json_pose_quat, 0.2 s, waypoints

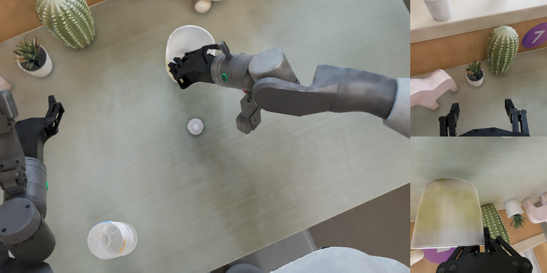R 478 -31 103, 54 47 -70, -48 86 20, 6. L 473 226 203, 82 -13 -56, -16 -99 0, 72. Camera 173 40 1038, 16 -7 -98, -40 -92 0
{"right": {"position": [0.478, -0.031, 0.103], "rotation": [0.340, -0.195, 0.901, 0.184], "gripper": 0.006}, "left": {"position": [0.473, 0.226, 0.203], "rotation": [0.036, 0.881, -0.070, 0.467], "gripper": 0.072}}

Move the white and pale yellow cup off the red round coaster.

{"right": {"position": [0.482, -0.031, 0.091], "rotation": [0.344, -0.250, 0.896, 0.129], "gripper": 0.000}}
